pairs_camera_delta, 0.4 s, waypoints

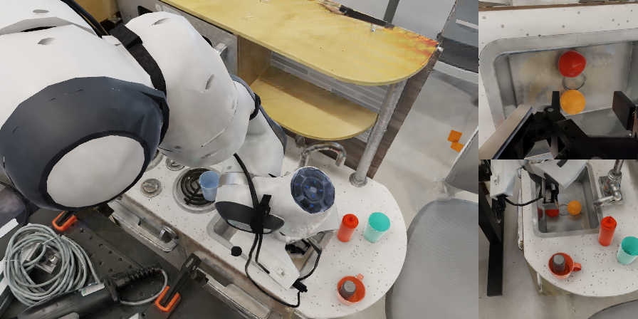R 70 171 916, -12 39 92, -78 -61 16, 58. Camera 896, 0 -58 -82

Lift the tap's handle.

position x=+0 y=-4 z=+10 rotation rx=+9.6 ry=+2.0 rz=-0.6
